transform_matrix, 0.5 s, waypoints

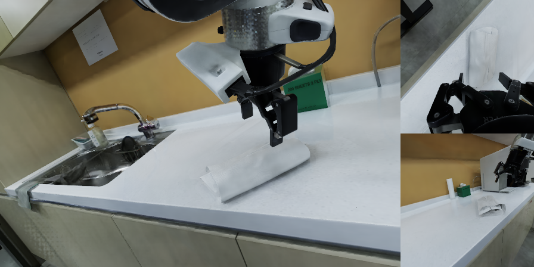R 524 -34 130, 25 30 -92, 61 69 39, 83. Camera 159 -190 291, 75 59 -31, 49 -80 -35
matrix: -0.749 0.611 0.255 0.524 0.662 0.686 0.301 -0.034 0.009 0.394 -0.919 0.130; gripper: 0.083

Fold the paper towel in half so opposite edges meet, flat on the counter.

matrix: -0.731 0.649 0.212 0.515 0.682 0.693 0.233 -0.035 0.004 0.315 -0.949 0.162
